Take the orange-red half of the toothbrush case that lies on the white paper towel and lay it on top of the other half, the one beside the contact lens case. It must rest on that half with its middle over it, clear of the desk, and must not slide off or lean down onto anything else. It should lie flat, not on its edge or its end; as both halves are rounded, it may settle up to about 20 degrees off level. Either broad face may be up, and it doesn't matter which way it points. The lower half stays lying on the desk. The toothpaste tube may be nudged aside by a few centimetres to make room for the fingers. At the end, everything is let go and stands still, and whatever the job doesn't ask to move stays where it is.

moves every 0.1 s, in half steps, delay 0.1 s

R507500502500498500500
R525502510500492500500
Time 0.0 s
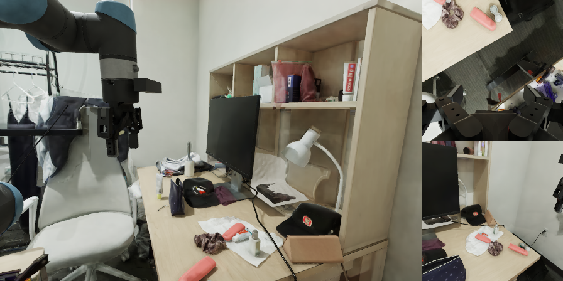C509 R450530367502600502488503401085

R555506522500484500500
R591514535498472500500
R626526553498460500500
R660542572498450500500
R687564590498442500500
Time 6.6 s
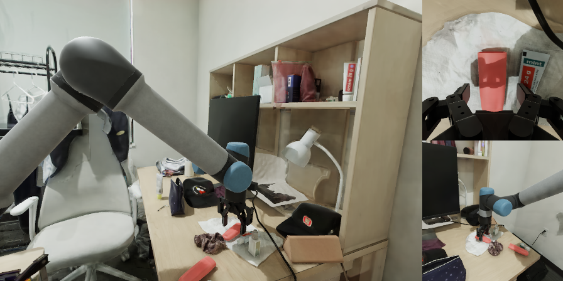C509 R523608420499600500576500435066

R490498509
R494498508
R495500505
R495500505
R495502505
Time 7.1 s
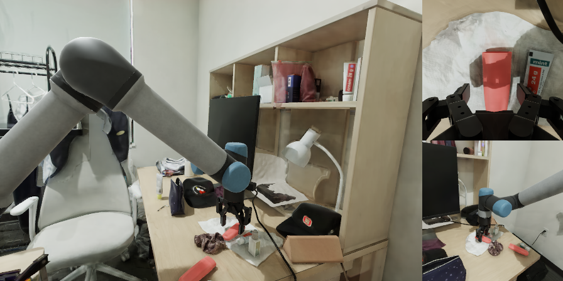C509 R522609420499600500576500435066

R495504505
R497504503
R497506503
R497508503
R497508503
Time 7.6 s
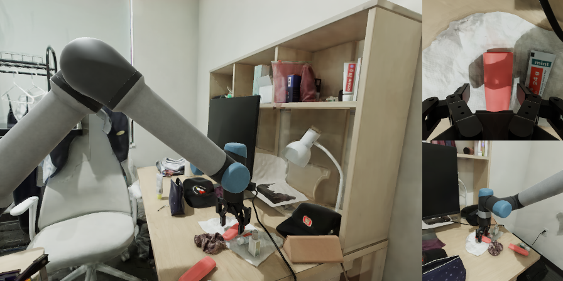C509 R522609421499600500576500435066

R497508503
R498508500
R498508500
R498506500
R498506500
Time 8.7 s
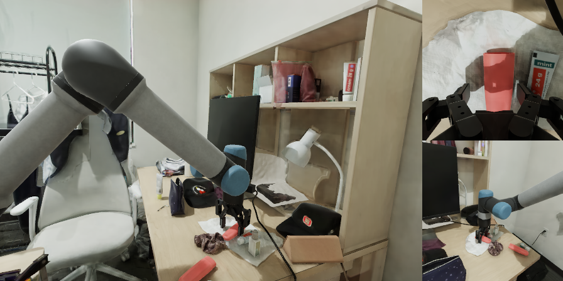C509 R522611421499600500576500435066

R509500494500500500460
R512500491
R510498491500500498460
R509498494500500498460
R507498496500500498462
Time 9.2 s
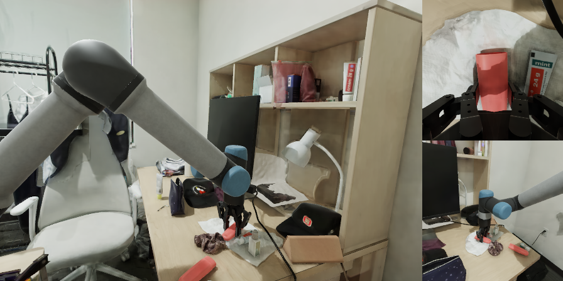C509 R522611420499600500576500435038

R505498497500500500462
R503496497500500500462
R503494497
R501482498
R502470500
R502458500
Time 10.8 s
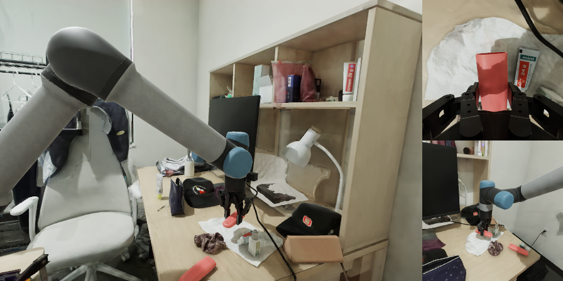C509 R523599419499600499576500435038

R502482501
R502486501
R503488503
R502490501
R502492501
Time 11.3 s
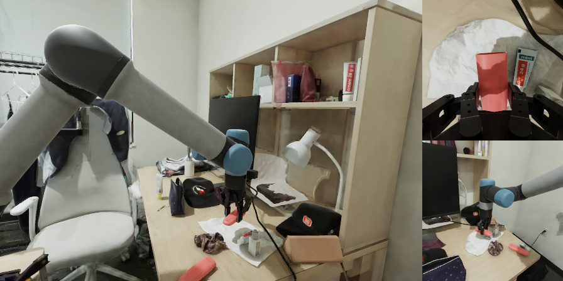C509 R523597420499600500576500435038

R502494501
hold
hold
hold
hold
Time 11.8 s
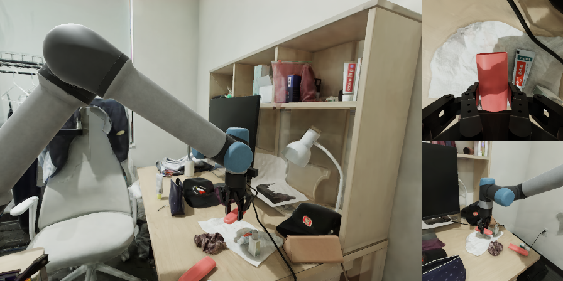C509 R523596420500600500576500435038

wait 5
R495504487
R483502455500502500490
R465502408500506500490
R440502356500508500490
R412502316500510500490
R383506290500512500490
R359510286500512500490
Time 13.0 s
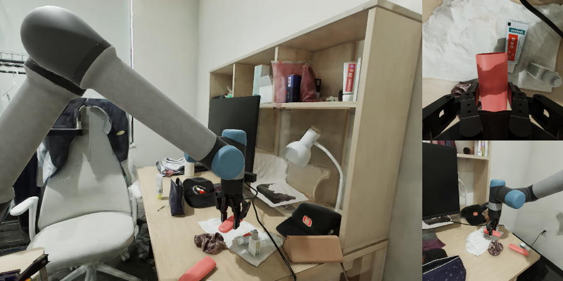C509 R517596405499600500574500433038

R383510335500510500490
R379512353502510500490
R387514377501508498490
R406512402500506498490
R432510432
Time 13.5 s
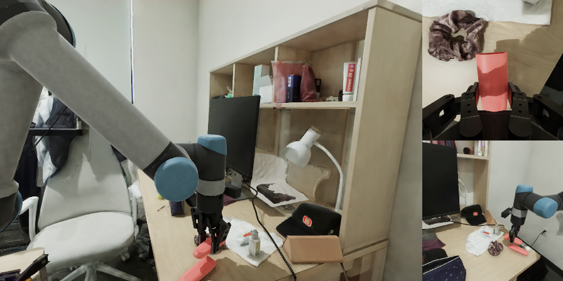C509 R499598379499600500570500429038

R457506459
R476502479
R489500488
R494500493
R499500496
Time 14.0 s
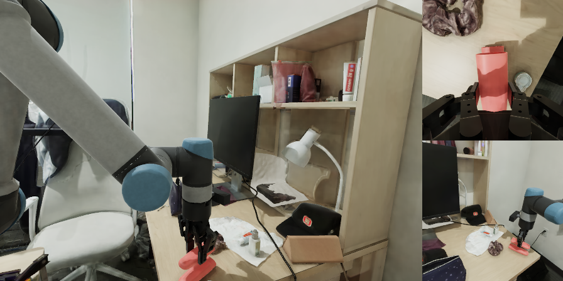C509 R492599373500600500569500428038

hold
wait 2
R502506501
R503510503
R503516503
R503520503
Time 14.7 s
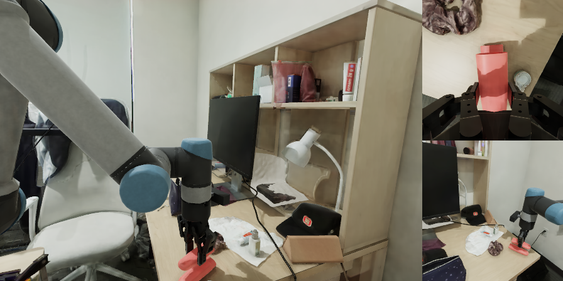C509 R492599372500600499569499428038

R503520503
R501520504
R501520504
R499520504
R499518504
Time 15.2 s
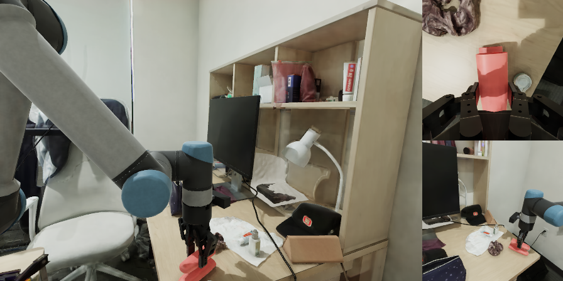C509 R493601372501600500569499428038

R499518504
R499516504
R499514502
R497514503
R497514503
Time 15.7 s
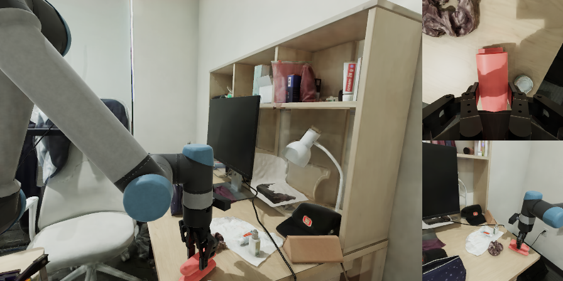C509 R493603373501600500569499428038

R497514503
R497514503
R497514503
R497514503
R497514503
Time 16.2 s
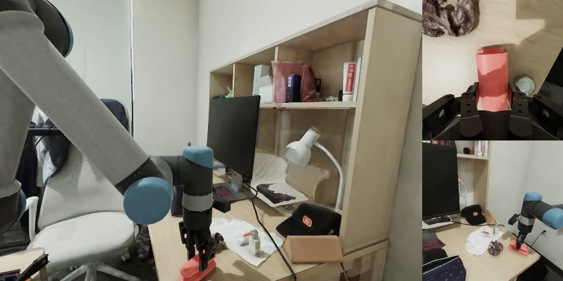C509 R493604373501600500569499428038

R497514503
R497514503
R497510503
R496508501
R496508501
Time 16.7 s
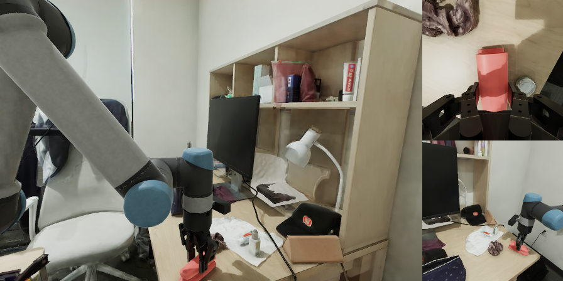C509 R493605373501600500569499428038

R496506501
R498506500
R499504502
hold
hold
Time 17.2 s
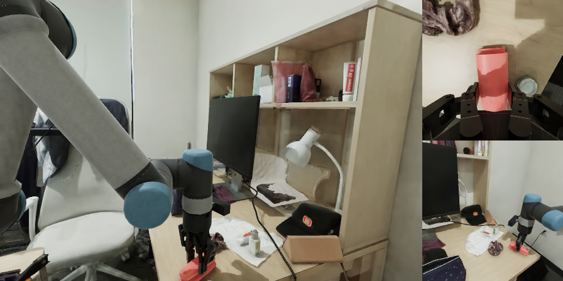C509 R493606373500600499569499428038

R500500500502500500540
R500498500502500500540
R500498500500500500540
R500498500500500502540
R500494500500500502540
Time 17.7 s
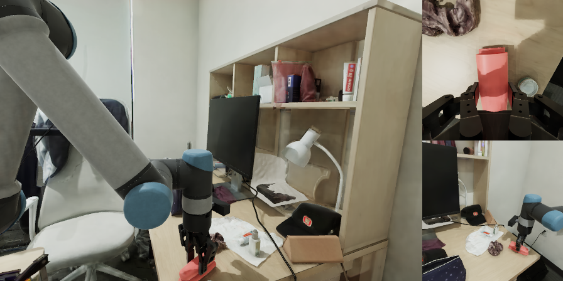C509 R493606373500600500569500428047

R502490500500500500530
R502478500500500500516
R504466499500500500507
R504456499500500498506
R504450499
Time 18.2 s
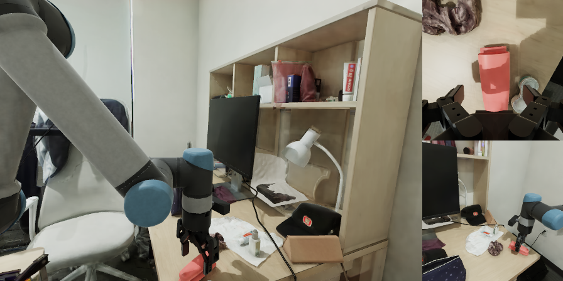C509 R492605373499600500569500428084

R504446499
R506444499
R506442501
R506442501
R504454501
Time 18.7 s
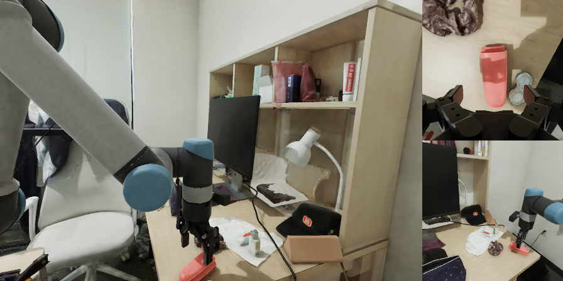C509 R492598373499600500569500428085

R504466501
R504476499
R504484499
R504488499
R504490499
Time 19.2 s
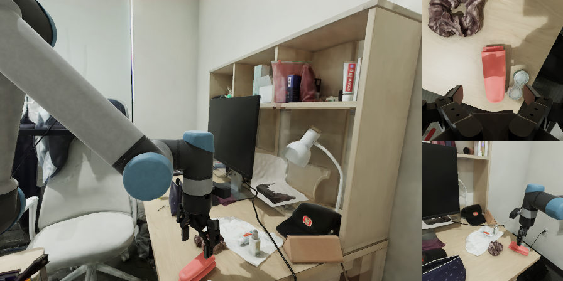C509 R492594373499600500569500428085

R504494499
hold
hold
hold
hold
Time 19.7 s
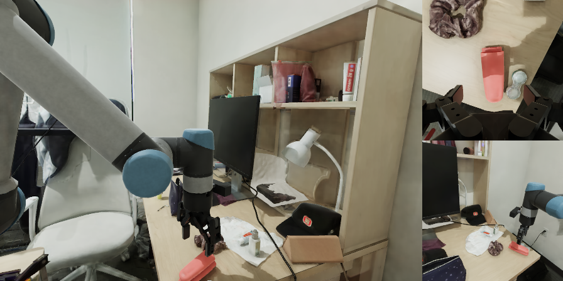C509 R493593373500600500569499428085

hold
hold
hold
hold
hold
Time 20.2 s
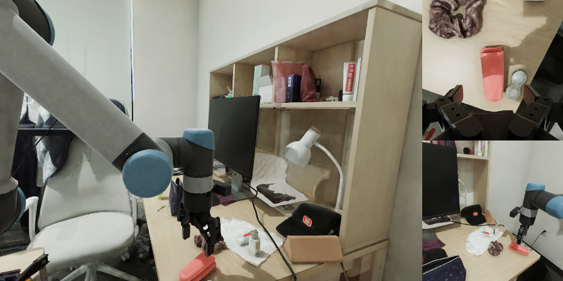C509 R493593373500600500569499428085

hold
hold
hold
hold
hold
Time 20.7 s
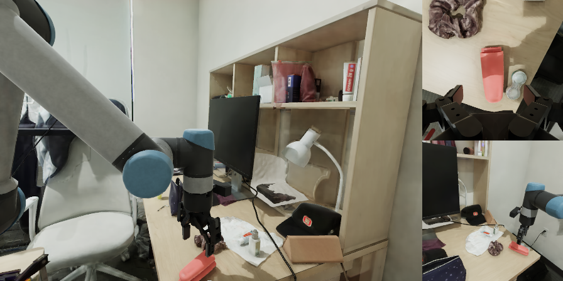C509 R493593373500600500569499428085

done
